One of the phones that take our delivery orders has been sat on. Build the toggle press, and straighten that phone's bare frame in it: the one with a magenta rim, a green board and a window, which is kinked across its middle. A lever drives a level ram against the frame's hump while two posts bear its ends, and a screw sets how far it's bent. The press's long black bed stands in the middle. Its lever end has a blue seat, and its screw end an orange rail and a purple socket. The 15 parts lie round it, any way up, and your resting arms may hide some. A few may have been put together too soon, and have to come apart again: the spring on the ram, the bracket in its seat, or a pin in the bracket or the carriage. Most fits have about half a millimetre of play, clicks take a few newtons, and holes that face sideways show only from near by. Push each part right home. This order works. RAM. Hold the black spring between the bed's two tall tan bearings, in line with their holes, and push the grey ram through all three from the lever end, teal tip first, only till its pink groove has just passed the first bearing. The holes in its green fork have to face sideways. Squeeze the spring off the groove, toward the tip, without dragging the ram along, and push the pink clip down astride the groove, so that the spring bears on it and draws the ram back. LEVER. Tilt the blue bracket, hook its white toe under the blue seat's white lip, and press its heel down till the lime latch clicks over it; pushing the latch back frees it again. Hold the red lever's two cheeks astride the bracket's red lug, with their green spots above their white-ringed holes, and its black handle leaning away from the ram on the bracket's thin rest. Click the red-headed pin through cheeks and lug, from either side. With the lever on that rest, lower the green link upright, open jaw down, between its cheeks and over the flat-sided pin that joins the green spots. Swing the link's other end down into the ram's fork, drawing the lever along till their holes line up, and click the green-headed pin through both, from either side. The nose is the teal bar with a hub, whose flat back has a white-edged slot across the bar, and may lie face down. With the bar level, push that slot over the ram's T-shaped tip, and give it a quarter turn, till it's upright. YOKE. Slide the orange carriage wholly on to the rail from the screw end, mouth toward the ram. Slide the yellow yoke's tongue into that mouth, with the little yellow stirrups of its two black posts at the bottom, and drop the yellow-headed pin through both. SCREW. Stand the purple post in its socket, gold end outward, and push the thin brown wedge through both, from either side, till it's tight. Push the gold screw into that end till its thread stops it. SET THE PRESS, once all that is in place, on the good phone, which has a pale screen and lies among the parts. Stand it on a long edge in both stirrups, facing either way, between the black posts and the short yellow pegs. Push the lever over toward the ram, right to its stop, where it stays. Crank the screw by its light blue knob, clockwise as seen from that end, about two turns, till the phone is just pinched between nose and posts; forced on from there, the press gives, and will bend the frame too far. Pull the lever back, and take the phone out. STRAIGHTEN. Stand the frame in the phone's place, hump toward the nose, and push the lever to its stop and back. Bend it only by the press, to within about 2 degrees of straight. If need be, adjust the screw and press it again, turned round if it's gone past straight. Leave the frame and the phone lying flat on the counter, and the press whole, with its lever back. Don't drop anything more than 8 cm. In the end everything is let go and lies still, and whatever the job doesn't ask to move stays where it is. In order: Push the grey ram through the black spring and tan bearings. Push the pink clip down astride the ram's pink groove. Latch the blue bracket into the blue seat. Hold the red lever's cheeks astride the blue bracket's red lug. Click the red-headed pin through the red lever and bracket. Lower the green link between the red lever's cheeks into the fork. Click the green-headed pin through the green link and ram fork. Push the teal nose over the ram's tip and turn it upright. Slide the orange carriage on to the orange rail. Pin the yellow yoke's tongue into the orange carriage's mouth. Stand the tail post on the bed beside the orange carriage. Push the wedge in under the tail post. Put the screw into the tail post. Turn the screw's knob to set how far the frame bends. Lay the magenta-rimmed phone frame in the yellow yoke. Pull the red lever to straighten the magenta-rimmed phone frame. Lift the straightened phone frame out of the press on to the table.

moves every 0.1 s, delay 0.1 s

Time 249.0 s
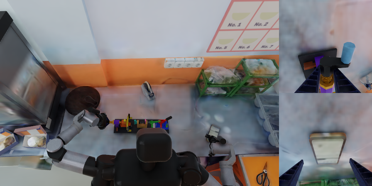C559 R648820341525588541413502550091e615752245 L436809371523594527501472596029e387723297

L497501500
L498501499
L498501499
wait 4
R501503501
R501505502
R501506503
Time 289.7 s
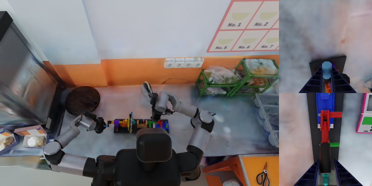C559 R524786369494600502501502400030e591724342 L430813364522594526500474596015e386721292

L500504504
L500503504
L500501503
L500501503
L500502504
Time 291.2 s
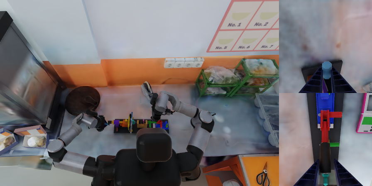C559 R524786369494600502501502400030e591724342 L430818370522594526500474596015e387727296

L500499506
L500498506
L500498507
L500498507
L500498506
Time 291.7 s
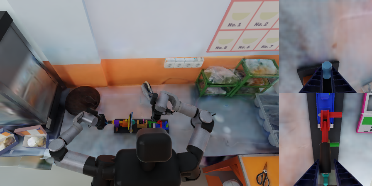C559 R524786369494600502501502400030e591724342 L430817372522594526500474596015e388729298

L500497506
L500496506
L500496506
L500496506
L500495506
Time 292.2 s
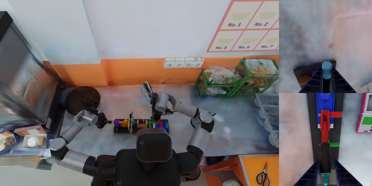C559 R524786369494600502501502400030e591724342 L430817375522594526500474597015e388730300

L500494506
L500493506
L500493506
L500494505
L500495503
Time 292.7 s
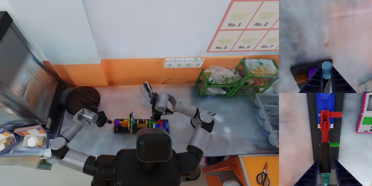C559 R524786369494600502501502400030e591724342 L430815377522594526500474596015e389730301

L500495503
L500493503
L500492503
L500493503
L500493503
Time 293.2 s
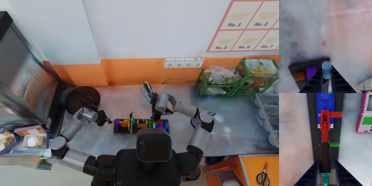C559 R524786369494600502501502400030e591724342 L431813378522594526500474596015e389730301

L500495502
L500494501
L500493501
L500492501
L500492501
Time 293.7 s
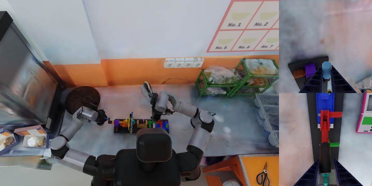C559 R524786369494600502501502400030e591724342 L431811379522594526500474596015e389729302

L500492500
L500494500
L500497500
L500498500
L500498500
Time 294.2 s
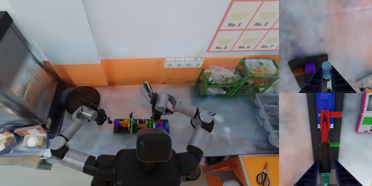C559 R524786369494600502501502400030e591724342 L431809379522594526500473596015e389728302

L500498500
L500498500
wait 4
L500497500
L501494499
L501496500
L500498500
L500500501
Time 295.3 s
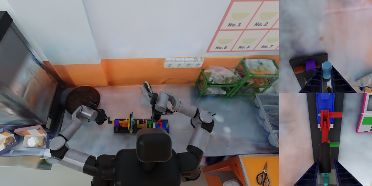C559 R524786369494600502501502400030e591724342 L431807379522594526500474596015e389727301

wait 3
L501496499
L501493497
L501494498
L501498499
hold
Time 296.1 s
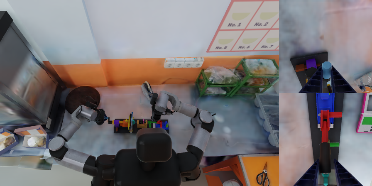C559 R524786369494600502501502400030e591724342 L431806378522594526500474596015e389726301

hold
L501496498499500499490
L501493495
L501494497
L501497499
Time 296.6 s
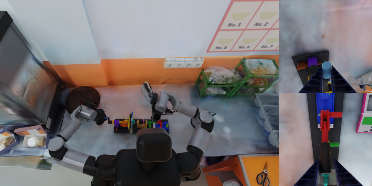C559 R524786369494600502501502400030e591724342 L431804377522594525500475597015e388725300

hold
hold
L501497498
L501494494
L501496496
L501498499
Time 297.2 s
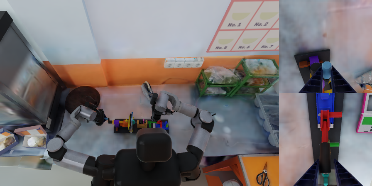C559 R524786369494600502501502400030e591724342 L431803375522594525500475597016e388724299

hold
hold
L501498499
L501498497
L501497495
L501497496
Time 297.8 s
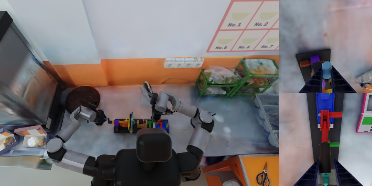C559 R524786369494600502501502400030e591724342 L431802374522594525500474597016e388723298

L501498498
hold
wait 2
L501499498
L501498496
L501499496
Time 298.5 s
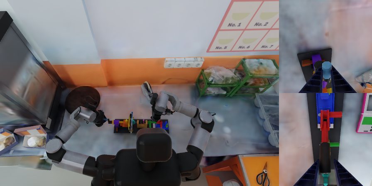C559 R524786369494600502501502400030e591724342 L431802373522594525500474597016e387722297

L501499498
hold
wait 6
L501499497
L502499495
L502499496
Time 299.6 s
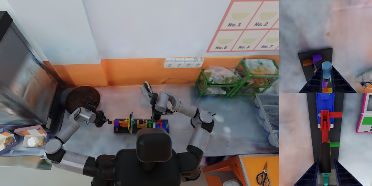C559 R524786369494600502501502400030e591724342 L431802372522594525500474597016e387721296

L502499498
L502499499
L502499499
L502499499
L502499500
L502499500
L502499500
L502499500
L502499497
L502500495
L502500496
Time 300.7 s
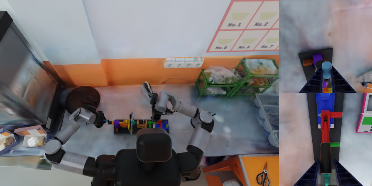C559 R524786369494600502501502400030e591724342 L431802370522594525499474597015e387720295

L502500497
L502500498
L502500498
L502500499
L502500499
L502500498
L502500499
L502500499
L502500496
L503501494
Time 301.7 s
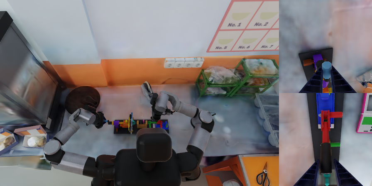C559 R524786369494600502501502400030e591724342 L431802370522594525499474597015e386719294

L503501495
L503501497
L503501497
L503501497
L503501497
L503501498
L503501498
L503501498
L503501498
L503502496
L503503494
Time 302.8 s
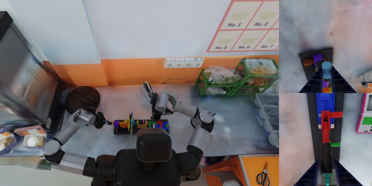C559 R524786369494600502501502400030e591724342 L431802369522594526499474596015e386718293

L503504492
L503504491
L503504492
L503504494
L502504494
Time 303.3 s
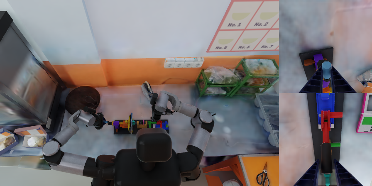C559 R524786369494600502501502400030e591724342 L431802368522594527499473596015e386718292

L502504494
L502504494
L502504494
L503504494
L503504494
L502502499
L501500503
L501500503
L501500505
L501500508
L501499509
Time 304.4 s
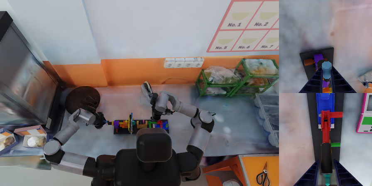C559 R524786369494600502501502400030e591724342 L431802369522594524500475597015e386719294

L501499507
L501499507
L501499509
L501500510
L501500510
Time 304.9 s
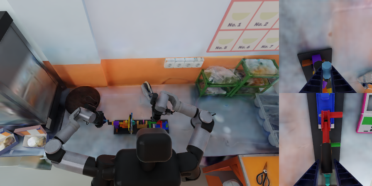C559 R524786369494600502501502400030e591724342 L431802371522595524500476597015e387721296

L501499508
L501498506
L501498505
L501498505
L501498505
L501498505
L501498505
L501498505
L501498505
L501498505502501500514
L501498505502501500512
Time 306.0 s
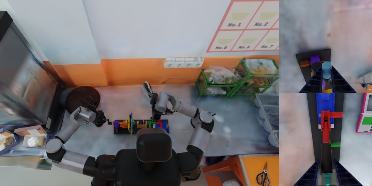C559 R524786369494600502501502400030e591724342 L431802372522595524500476597016e387722297

L501498505501500500509
hold
hold
hold
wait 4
R500500500500500500470
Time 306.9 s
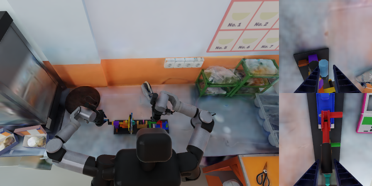C559 R524786369494600502501502400030e591724342 L431802374523594525500475597027e387722298

R500500500500500500470
R500500500500500500480
R500500500500500500480
R500500500500500500480
R503498500500500503490
R505496500499500507490
R508494500499500510490
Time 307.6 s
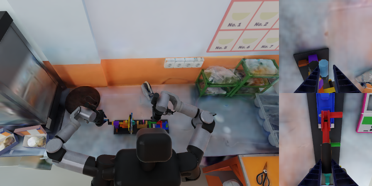C559 R525786369491600502502502400020e593724341 L431802374523594525500475597027e387722298

R509493500500500512490
R511493500500500513490
R512493500500500515490
R513493500500501515490
R513493501499501515490
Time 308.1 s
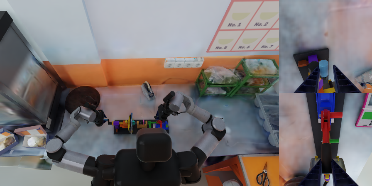C559 R530782369468595502501502400020e608726331 L431802374522594525500475597027e387722298

R513494500499500515490
R514495501500501516490
R514496501500501516490
R514496502499501515490
R514497502499501515490
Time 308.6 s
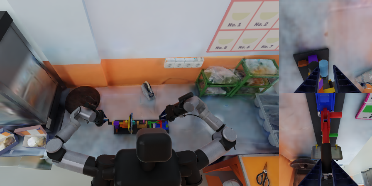C559 R537780369443582501502503400020e620729317 L431802374522594525500475597027e387722298

R515497502499502516490
R515498502499502516490
R515499502499501515490
R515500502499501515490
R515500502499501516490
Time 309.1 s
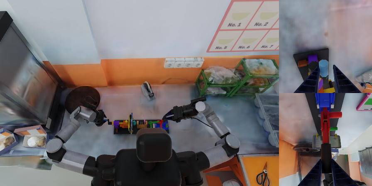C559 R544780369425566501501503400020e624734308 L431802374522594525500475597027e387722298

R514500502499501515490
R511500502499501512490
R509500502500501510490
R505499502500501506490
R504498502500501505490
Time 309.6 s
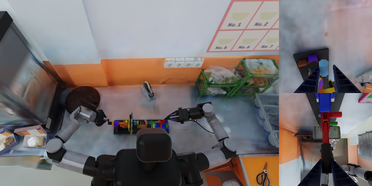C559 R551781369411546501500502400020e623744305 L431802374522594525500475597027e387722298

R505499501500500506490
R506499502500500507490
R506499502500500507490
R506499501500500506490
R503498501500501504514
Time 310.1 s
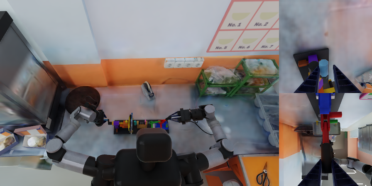C559 R553782369407538501500502400020e622748305 L431802374523594525500475597027e387722298

R501497502500501502510
R500497502500500501507
hold
hold
hold
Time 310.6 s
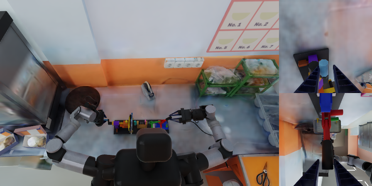C559 R554781369406534502499502400030e621749306 L431802374523594525500475597027e387722297

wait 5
L499501498501499500500
L498503497
L498504497500498500500
L499502498500499500473
L499501499500500500473
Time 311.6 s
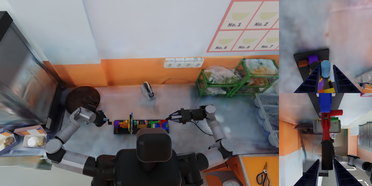C559 R554781369406534501499502400030e621749306 L431802373522594526498474597021e387722296

L499501500500500500485
L499501500500500500485
L499501500500500500485
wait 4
L499503502
L500504504
L500504504
L500504503
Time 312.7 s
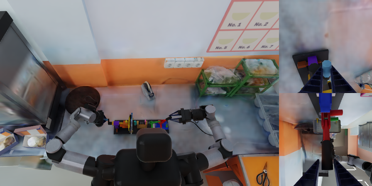C559 R554781369406534501499502400030e621749306 L431803374523594526498474596015e387722297

L500505503
L499505503
L500503502
hold
hold
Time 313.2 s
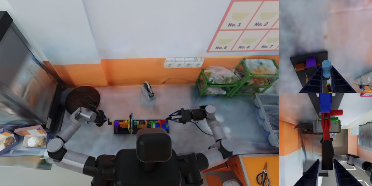C559 R554781369406534501499502400030e621749306 L431805375523594526498474596015e388724298

hold
hold
L500500500500500501514
L500500500500500501512
L501500500500500500509
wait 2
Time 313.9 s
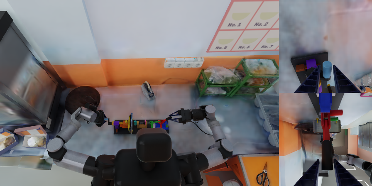C559 R554781369406534501499502400030e621749306 L430806375522594526498474597026e388724298

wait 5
R506498500 L498492498
R511497500 L496485496
R518494501 L492477494
R522491501 L492472492
R520492502 L508478492502511505500
R516493503 L525487491503522510500
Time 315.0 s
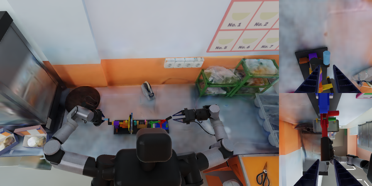C559 R561779368406534501500501400030e622747306 L429796372522594526500474596026e387719296

R512495502 L537494489503528512500
R509495502 L539497491503530513500
R505497501 L540499491503530512500
R502498501 L540498491503530512500
L538499491503529513500
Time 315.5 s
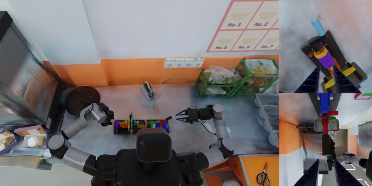C559 R565778369406534501499501400030e622746307 L447793367513596523552474581026e391722306

L537499492503528512500e521517533
L534499492503526511500e522515531
Re503494499 L533498493503524511500
Re503493499 L532499493503524511500
L532499493503524510500
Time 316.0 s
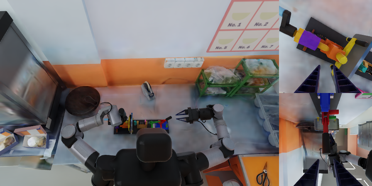C559 R566777369406534501499502400030e622745307 L466793363504597524588485545026e403728322

L529499494502523510500
L528499494502522510500e530489524
L522499496502518508500e525485518
L517499497502514507500
L512500498501509505500
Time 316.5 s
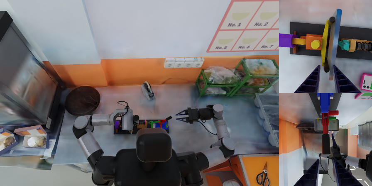C559 R566777369406534501499502400030e622744307 L480792359499596528600499508026e417726333

L508500499501507504500
L502500501501503502500e504488502
Le500488500
L497499501
hold
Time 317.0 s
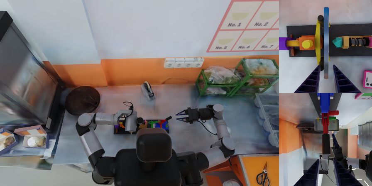C559 R566777369406534501499502400030e622744307 L483792358497595530600503500026e421723336

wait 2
L499510503
L499519506
L499521505
L499517504
L499513503e500500500
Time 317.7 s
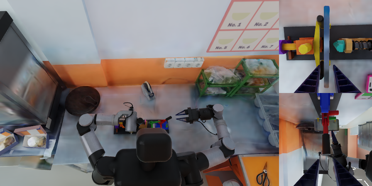C559 R566777369406534501499502400030e622744307 L483798360497595530600503500026e421726336

L499511503e501499500
L498507504
L499506503
L500504501500501500473
L500502500500501500473
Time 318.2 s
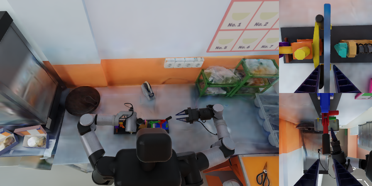C559 R566777369406534501499502400030e622744307 L483802361497595530600503500019e422726336

L500501500500500500487
L500501500500500500491
L499501500500500500490
L499501500500500500490
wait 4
R495497500504496498500 L500496500
R489494499509492496500 L500492500
R484490499512489495500 L501483501
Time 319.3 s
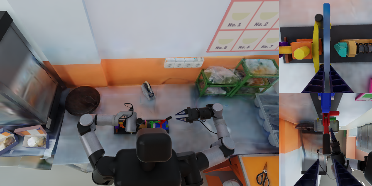C559 R564777369407536500503506400030e622743309 L483802361497595530600503500010e422726336

R484490500513488494500 L502476502
R483488501514488494540 L503467502
R483488501514488495540 L504460502
R482488502516487495540 L508459506501501497490
R480487503518487494528 L511461508501501494490e499475496
